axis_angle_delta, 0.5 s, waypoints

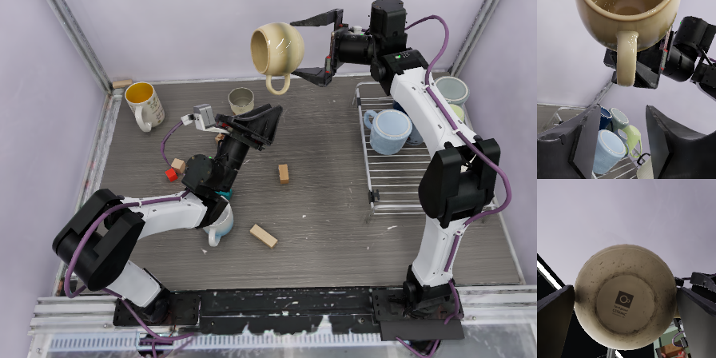R 447 -40 395, 35 92 -16, -50 5 -86, 89. L 341 19 330, 77 -45 44, -63 -47 62, 42. Camera -178 0 942, 50 3 -87, -1 -100 -5

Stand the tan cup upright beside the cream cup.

right position: 0.0 0.0 -0.1; rotation: -0.30 0.90 -0.32 0.4; gripper: 4.9
left position: 4.5 -3.0 2.9; rotation: 0.47 -0.28 -0.84 2.8
